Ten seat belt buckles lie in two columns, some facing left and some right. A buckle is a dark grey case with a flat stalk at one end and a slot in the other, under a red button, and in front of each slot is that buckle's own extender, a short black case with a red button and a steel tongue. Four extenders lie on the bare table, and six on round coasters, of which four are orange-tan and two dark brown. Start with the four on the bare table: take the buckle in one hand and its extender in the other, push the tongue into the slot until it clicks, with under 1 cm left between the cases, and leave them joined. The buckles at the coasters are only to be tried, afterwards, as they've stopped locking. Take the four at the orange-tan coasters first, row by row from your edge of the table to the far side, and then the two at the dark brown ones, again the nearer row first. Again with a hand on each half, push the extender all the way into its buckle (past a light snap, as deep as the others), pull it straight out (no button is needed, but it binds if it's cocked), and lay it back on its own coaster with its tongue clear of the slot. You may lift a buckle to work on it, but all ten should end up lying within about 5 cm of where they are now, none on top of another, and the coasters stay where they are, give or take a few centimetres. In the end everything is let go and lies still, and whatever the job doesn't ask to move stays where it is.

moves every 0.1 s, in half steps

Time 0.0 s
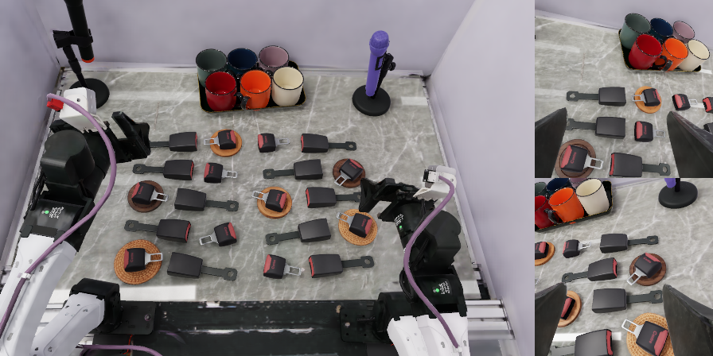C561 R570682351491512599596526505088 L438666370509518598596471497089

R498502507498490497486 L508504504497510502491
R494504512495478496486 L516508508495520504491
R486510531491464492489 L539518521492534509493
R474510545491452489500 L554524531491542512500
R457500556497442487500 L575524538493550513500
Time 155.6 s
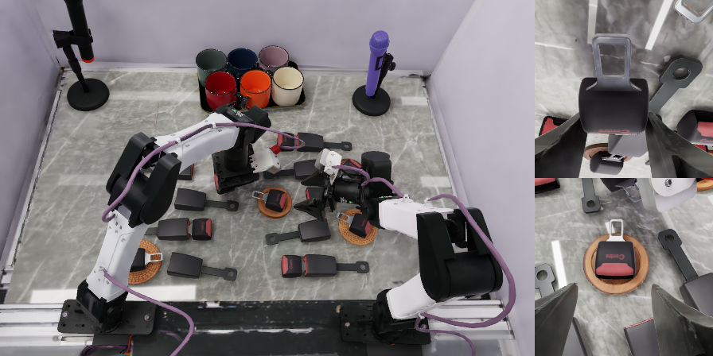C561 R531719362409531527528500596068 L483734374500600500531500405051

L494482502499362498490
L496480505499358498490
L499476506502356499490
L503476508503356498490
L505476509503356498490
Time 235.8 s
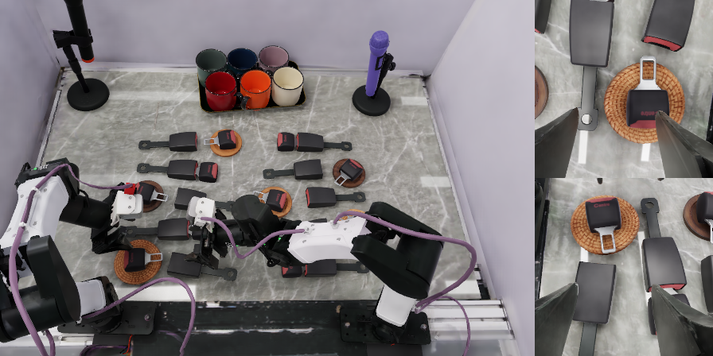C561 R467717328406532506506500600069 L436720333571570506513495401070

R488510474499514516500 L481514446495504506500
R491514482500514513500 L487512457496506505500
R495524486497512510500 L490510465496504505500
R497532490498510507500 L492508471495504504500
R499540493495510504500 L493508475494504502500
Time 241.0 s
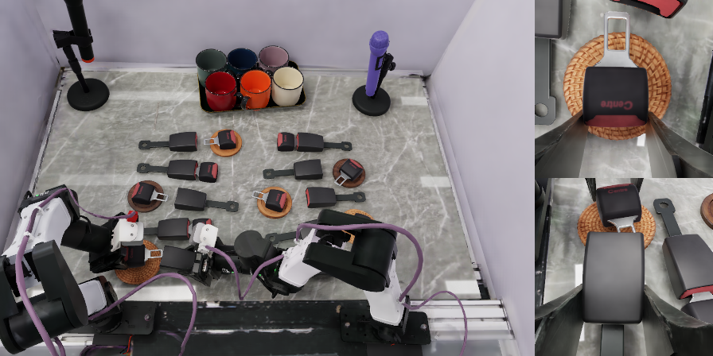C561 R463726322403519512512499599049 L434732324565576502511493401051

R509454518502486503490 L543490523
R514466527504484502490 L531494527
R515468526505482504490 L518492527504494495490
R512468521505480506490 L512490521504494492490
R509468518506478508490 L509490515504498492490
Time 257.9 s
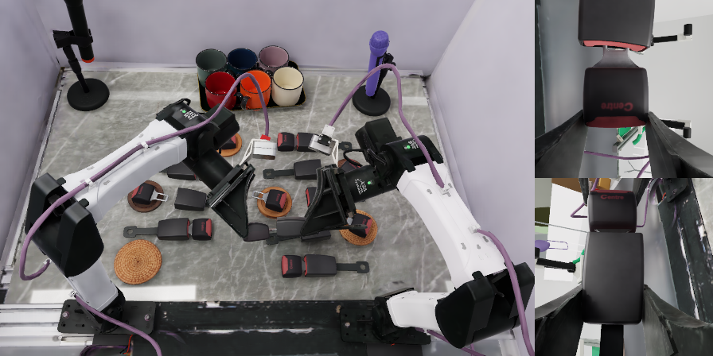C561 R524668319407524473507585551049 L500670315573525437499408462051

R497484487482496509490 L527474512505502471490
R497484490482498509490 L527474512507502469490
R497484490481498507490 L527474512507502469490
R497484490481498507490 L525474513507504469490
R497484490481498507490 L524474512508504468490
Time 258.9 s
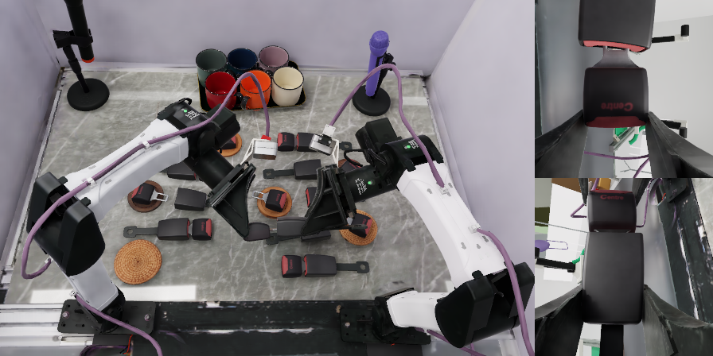C561 R524668319407524473507585552049 L501670315573525436500407463051

R497484490481498507490 L524474512511502469490
R497484490481498507490 L524476512511502469490
R497484490481498507490 L524476512511502469490
R497484490481498507490 L524476512511502469490
R497480482479496509490 L523474507516504465490
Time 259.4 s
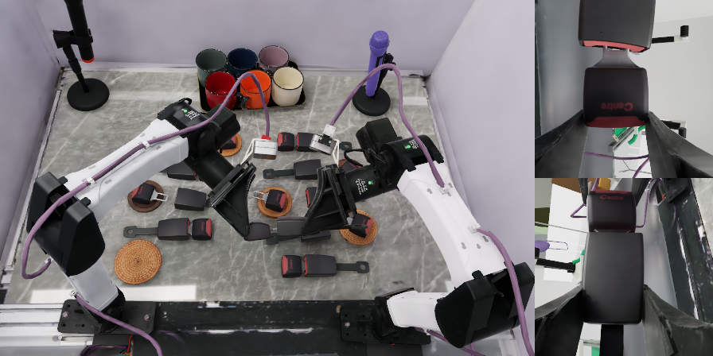C561 R524668319407524473507585552049 L501670315573525436500407464051

R496478478476494508490 L522474503519506463490
R496476472473494511490 L522474498525508460490
R495474474476494511490 L525470503527508456490
R492474476477492513490 L529468508526508452490
R490476480480494513490 L527468509523506454490
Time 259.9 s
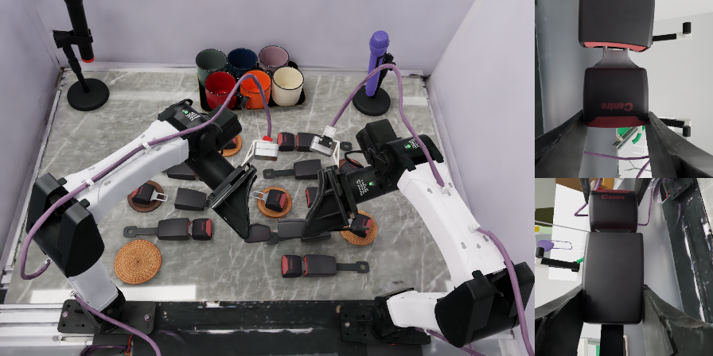C561 R524667318407523472506587550049 L501670315572525436498408462051

R491478482480494513490 L529468511523506457490
R491478482480494513490 L527468512521506458490
R491478482481494512490 L527468512521506458490
R491478482480494513490 L527468512521506458490
R491478482480494513490 L526468510519504460490
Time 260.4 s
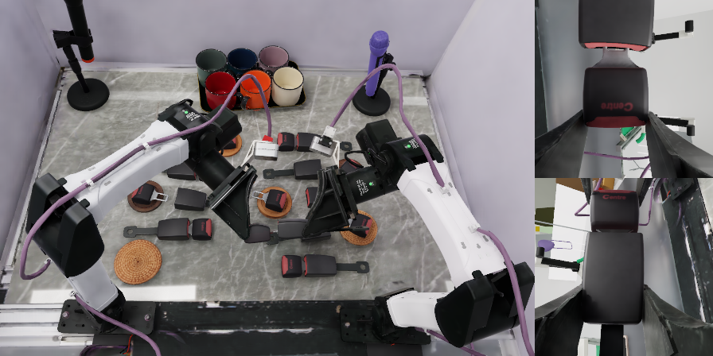C561 R524667318407523472506587550049 L501670315572525436496408460051

R491478482481494512490 L527468509518504461490
R491478482481494512490 L526468510518504461490
R491478482481494512490 L526468510518504461490
R492480483480494510490 L527468512518504461490
R492480483480494510490 L529468511518504461490
R492480483481494512490 L529468511518504461490
R492480483480494510490 L527468512518504461490
R500500500500500500490 L500500500500500500490
hold
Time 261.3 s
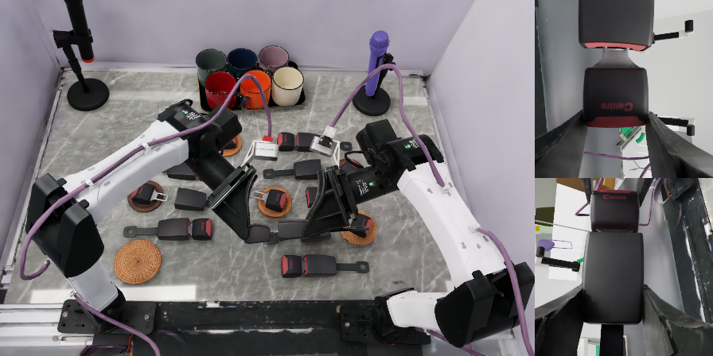C561 R524667318407523472506586551049 L501670314572525435496408460051

hold
hold
R499500498490500500490 L504500502
R500500497490500500490 L502500503
R500500497490500500490 L502500503
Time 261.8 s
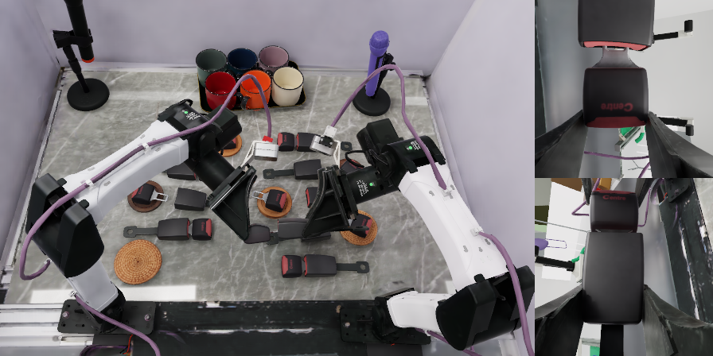C561 R524667318407523473506585553049 L501670314572525435496408460051

R500500497493500501490 L502500503
R500500497493500501490 L504500502
hold
hold
hold
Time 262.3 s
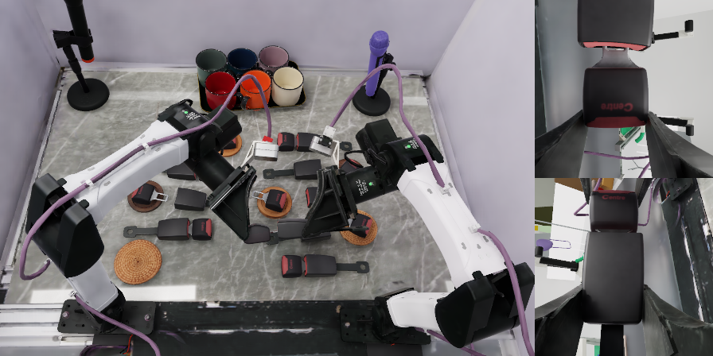C561 R524667318407523472506586550049 L501670314572525435497408460051

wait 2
R499498486496496501490 L502498493506504495490
R496498472493492501490 L501498484509506493490
R493496475495490504490 L507494489512506486490
R490496480496490505490 L512490496513506480490
R487494487502490509490 L519484505515506473490
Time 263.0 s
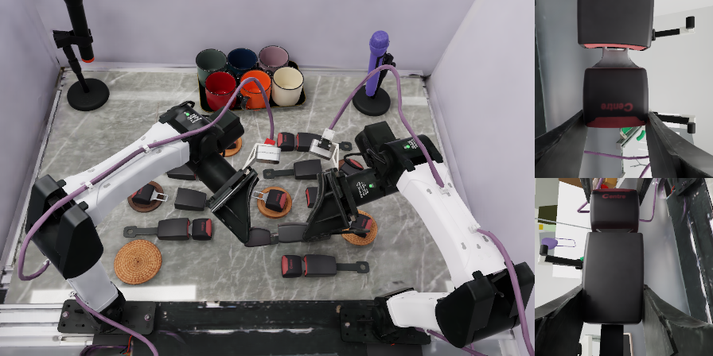C561 R524667316407523470506588548049 L501670313571526434495409459051

R484494489503490510490 L527480512516504465490
R483492491504490512490 L532476516517506459490
R483492491505488514490 L536470517519506455490
R481492492505488514490 L539470518517506454490
R481490492507490515490 L540468519516506452490
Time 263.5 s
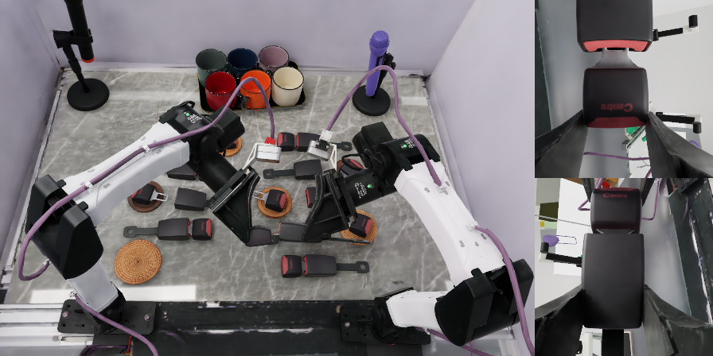C561 R524667316408522469505588547049 L502670313571525435493410457051

R482488493507492515490 L538466516514506456490
R482488493507492515490 L537466515514506456490
R482488493505492514490 L534466514513506457490
R482486493504492515490 L534466514513506457490
R488488497504494512490 L528472514510504464490
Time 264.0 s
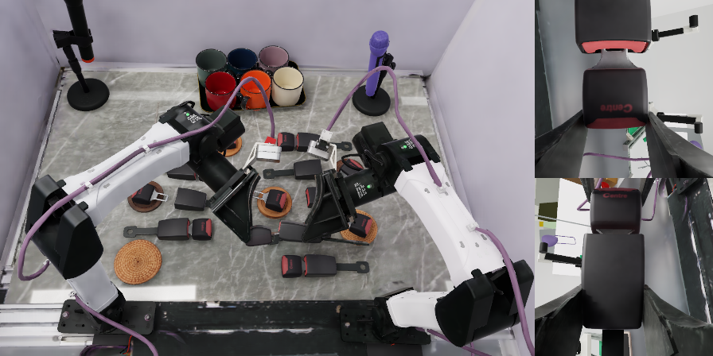C561 R524667316408522469505588548049 L502670313571525435492410457051

R490488500503496510490 L523478513508502471490
R491490502502498509490 L520482513507502477490
R494490505502500509490 L514486512507500482490
R495490506502500506490 L510490513503500488490
R497492510501502504490 L506494511502498493490
R500492510 L503496510502498496490
R499492508 L503496510
R498492507 L503496510
R496492508 L503496510
R496492508504502505490 L503496510
R496492508504502505490 L503496510
R496492508504502505490 L503496510501498494490
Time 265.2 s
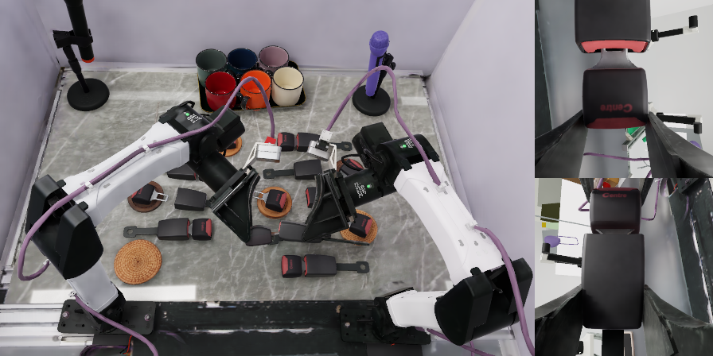C561 R524667316408522469505588547049 L502670313572525435493410457051

R498492507504502505490 L503496510501498494490
R498492507504502505490 L503496510
R498492507504502505490 L503496510
R498492507504502505490 L503496510
R496492505504502505490 L505496509
R498492504 L505496506
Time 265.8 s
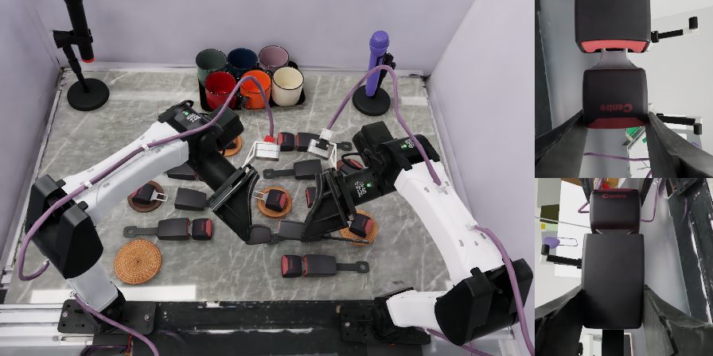C561 R524667317407522470506588547049 L502670314572525435493410457051

R498492501 L505496504
R497494500 L505496504
R499494498 L505496504
R499494498 L505496504
R499494498 L505498504
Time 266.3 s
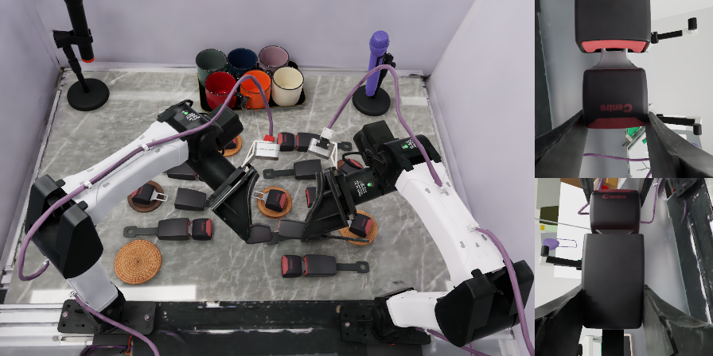C561 R524667317407522470506588547049 L502670314572525436493410457051

R499494498 L505498504
R499494498 L505498504
R499494498 L505498504
R499494498 L505498504
R499494498 L505498504
R499494498 L505498504
R494502476500490500490 L501502484502506499490
R492510453499482496490 L499504466501512502490
R491508456499482498490 L507500469505512494490
R489506460501482502490 L516496478509512485490
R488504474504484505490 L528492494514510472490
R484502482505486509490 L536486505517508464490
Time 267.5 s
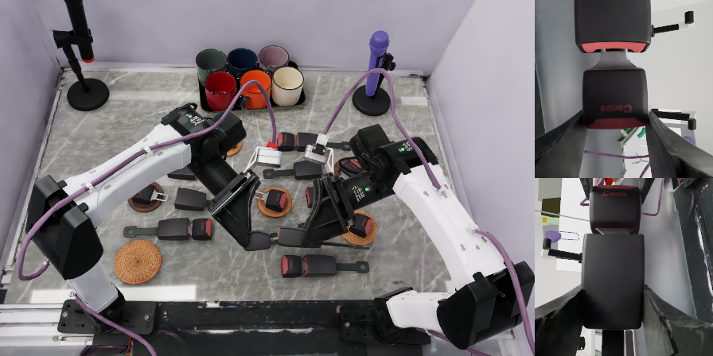C561 R523667313409523466504588547049 L501669311569525432493409459051

R482500483506484511490 L541482511520508457490
R481498485505486514490 L547476515520508451490
R479498486507484515490 L549474515521508448490
R477498487507484515490 L551472516521508446490
R479498489507486515490 L549472518521508446490
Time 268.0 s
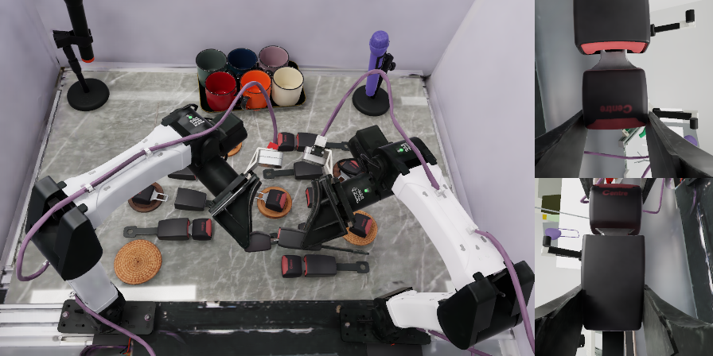C561 R523667313409523465504588547049 L501669310569525432492409459051

R479498489507486515490 L549474518520508447490
R484498495507490512490 L542480518517506457490
R486500498506492511490 L536484517515506463490
R488500501505494509490 L531488517511504469490
R487500500505494509490 L532488516511504469490
R490500503503496508490 L528492516509502475490
R492502506502498506490 L522496516508502481490
R495502509502500503490 L518500517505500486490
R496502511 L515502516504500489490
R496502511 L515502516504500489490
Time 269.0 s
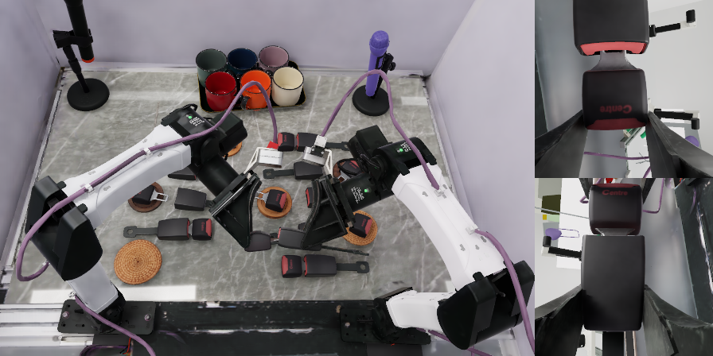C561 R523668313409523465504589546049 L502669311570525433492410458051

R495502509 L515500513504500489490
R495500506 L514500512505500491490
R494500505 L516498511505500491490
R494500505 L516498511504500489490
R494500505 L516498511504500489490
R494500505 L516500511506500488490
R494500505 L516500511506500488490
R494500505 L516500511506500488490
R494500505 L516500511506500488490
R494500505 L516500511506500488490
R494500505 L516500511506500488490
R494500505 L515500509506500488490
R491512502506496501490 L499512508509500493490
R492522499508494497490 L485524507513498497490
R479546512521490494490 L472550516525496496490
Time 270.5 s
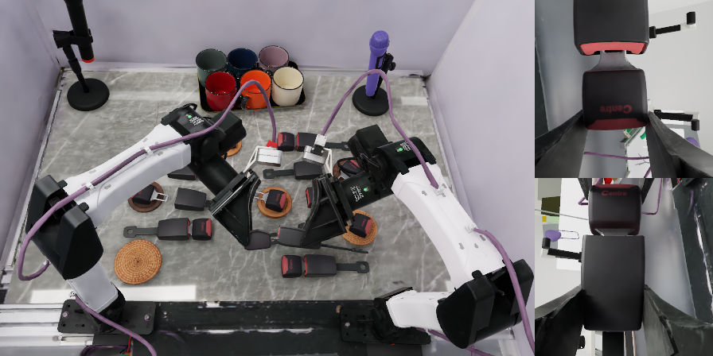C561 R523669314409523465505588547049 L501671312570525433492410458051

R467566523532486493490 L463572524536494495490
R468560524534488494490 L466566524538494496490
R462566532538490493490 L459572532546494497490
R459572535542492493490 L456578534549494498490
R464564528537492492490 L461568528543494500490
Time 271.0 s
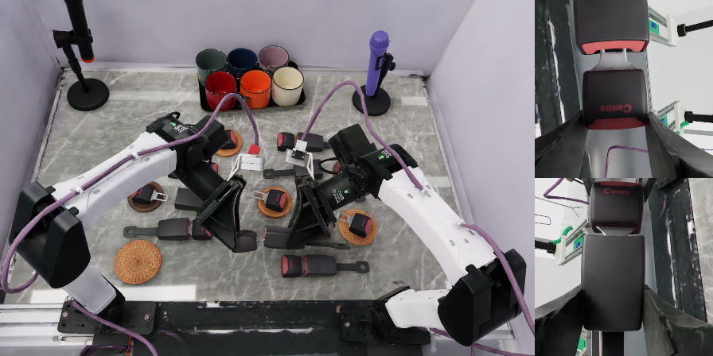C561 R517678317412531464502578562049 L495681315574533441491418443051

R456568529541492491490 L455574530546494500490
R452570532544494491490 L450576534551494501490
R457564526538496493490 L455568527544496501490
R451568528541496494490 L449572529546496505490
R446572529544498494490 L444576533550496506490
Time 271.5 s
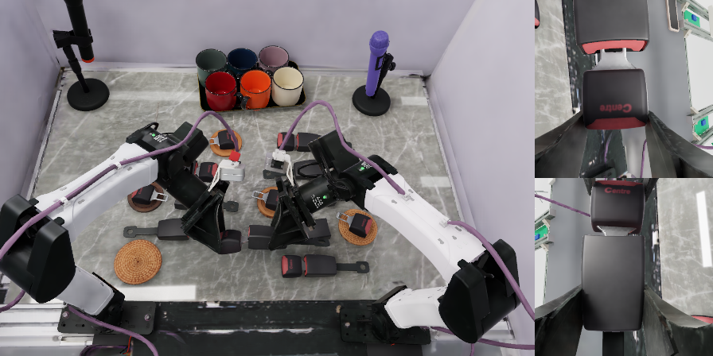C561 R509688321414539468500564577049 L488691318576542451492431428051

R453564524538498493490 L450566526545496506490
R446568522540498497490 L444570526549496508490
R444570523543500497490 L442572527552498508490
R451564518539502498490 L447566523545498509490
R445570517542504498490 L444570523547500512490
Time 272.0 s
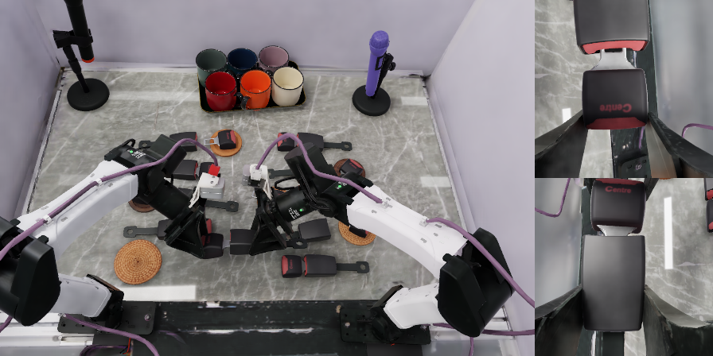C561 R500699323415545473497547588049 L479702320576553463495448415051

R443572518543506500490 L441572525550500512490
R447564516538506501490 L446566522544500511490
R444568513540506502490 L443568518545500513490
R441568512544508504490 L442570520548502513490
R447562510541508504490 L447566516544502511490
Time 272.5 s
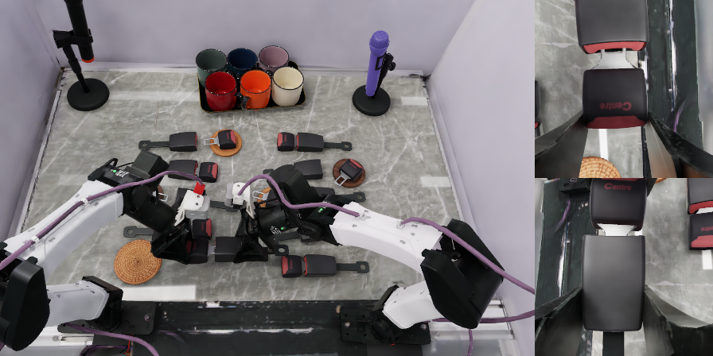C561 R492711322415549482496529596049 L470714321574563475496466406051

R444564506542512505490 L446568512545504516490
R442562507545514509490 L447570513548506516490
R448552508540514509490 L451564512542506515490
R452540510536514510490 L456556511537504515490
R458524515534516512490 L464548515534504514490
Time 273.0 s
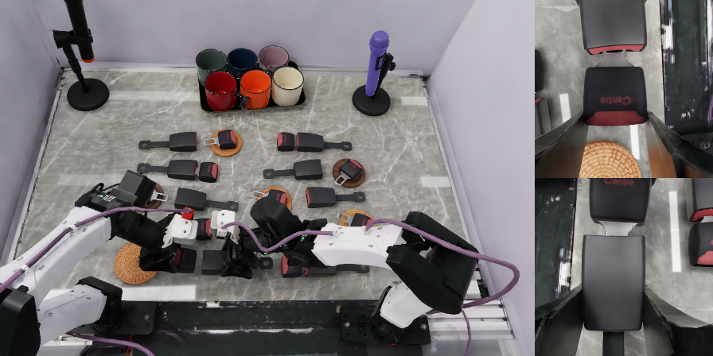C561 R485724320414550492498512599049 L463723320570570485494485401051

R468524514529514511490 L474552515527504512490
R475526514520512510490 L480558513520502510490
R479522516515510509490 L485554517515500509490
R482518516513508507490 L488548517512500506490
R484516515512508509490 L488548514511498507490
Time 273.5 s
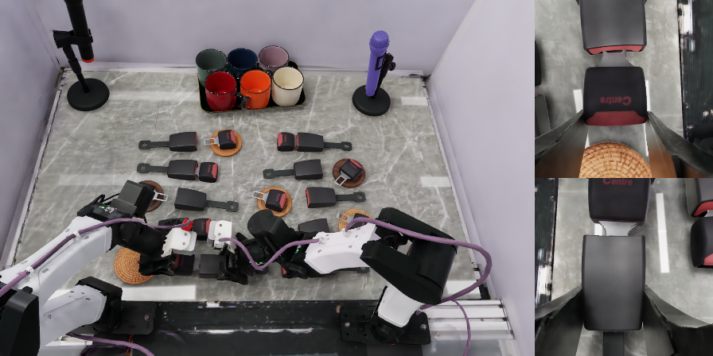C561 R483732320413550497500506600049 L461731320568572489493491401051

R484518512512506509490 L489550511509498505490
R483510511512506509490 L490542510508498507490
R483504511512506509490 L489536509508498507490
R483500511512506509490 L487532510508498507490
R485498509512504509490 L489530509508498507490
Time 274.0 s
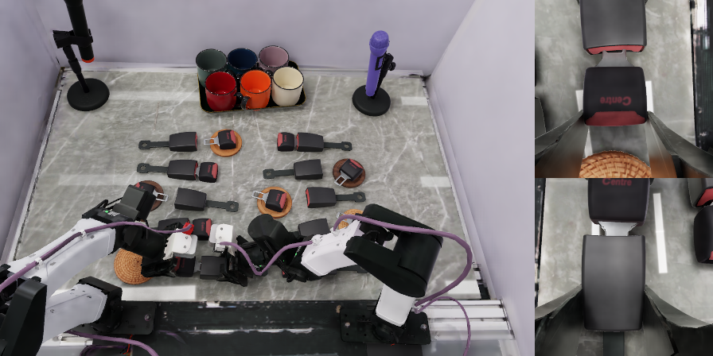C561 R483736320413549499501505600049 L461735321569572490493493401051

R483498508511504507490 L488530507505498506490
R485498507509504505490 L489526506505498506490
R485496507508504504490 L489522506505498506490
R486496505508504504490 L491518505506500505490
R486496505508504504490 L491516505506500505490
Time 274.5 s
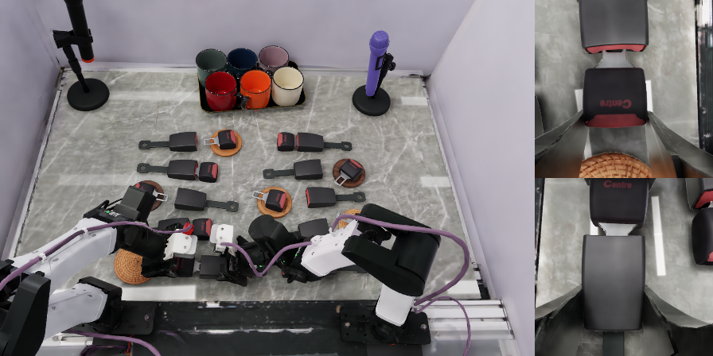C561 R483736321412548499501504600049 L461737321568572490493492401051

R486498505508504504490 L491516505506500505490
R486496505508504504490 L491516505505498506490
R486498505508504504521 L491516505505498506519
R486496505508504504521 L491516505505498506519
R486496505508504504520 L491516505505498506518
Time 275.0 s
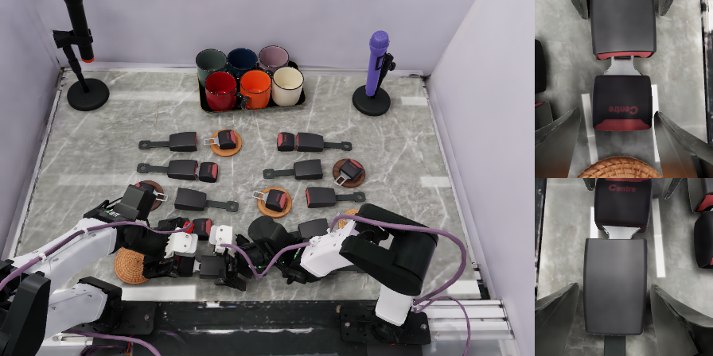C561 R482737320412547499500504600068 L463736323571570492492497400067

R491496507507504502500 L481522492499498511500
R494496512506506501500 L475526484494496515500
R498500514504506499500 L475524481494496515500
R500502510503506498500 L478520484494498515500
R498492507 L481506489498496497500
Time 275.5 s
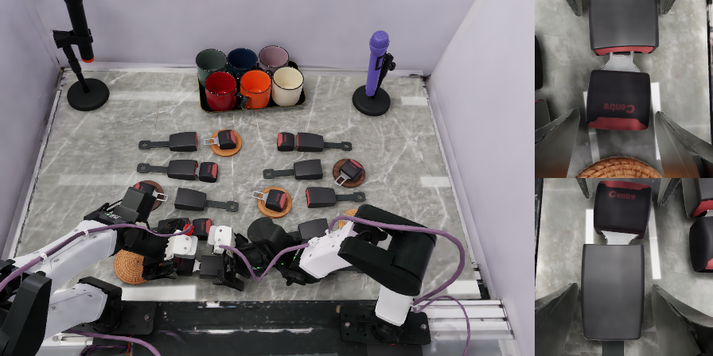C561 R481736321411546502502501600069 L461738323569572493493497400068

R495484504 L487490493498496478500
R493480501500498500500 L491482495501494462500
R494476499 L502472493504498449500
R495476496 L511470489505502441500
R495476496 L516470485505504438500
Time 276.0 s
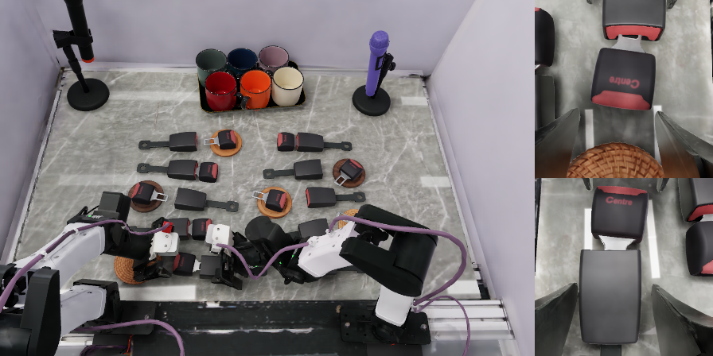C561 R480735321412547502503501600069 L457737324581559499500499400068

R496478498 L520472487505504451500
R498482497 L520476487505506464500
R499484498 L519474493507506477500
R499484498 L514476499507502482500
R499482498 L512482499502500486500
